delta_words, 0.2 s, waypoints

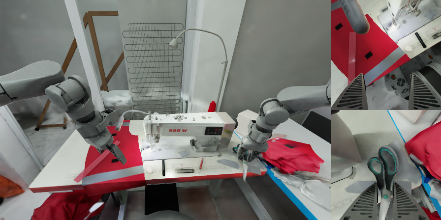R 426 577 489, 6 98 17, 95 -1 -30, 41. L -228 468 402, 9 98 19, 90 0 -43, 119. Base. Camera 630, 0 50 87, 100 -1 0

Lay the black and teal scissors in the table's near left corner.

R left 1 up 7 tipaway 0 close 12 L right 0 tipaway 0
